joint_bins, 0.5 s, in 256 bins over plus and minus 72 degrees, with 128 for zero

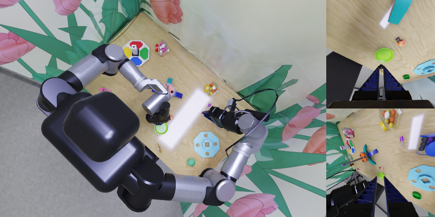R joints -48 -61 28 -74 -103 92 -77, 377 -236 190, -7 57 -82, 0 -82 -57, 22. L joints -70 20 -75 -99 73 75 -48, 188 -96 84, -18 -18 -97, 71 -71 0, 13. Camera 157 -153 1235, 9 8 -99, 68 -73 0

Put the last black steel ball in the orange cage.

128 128 128 128 128 128 128 54 131 158 144 108 142 138 140 17
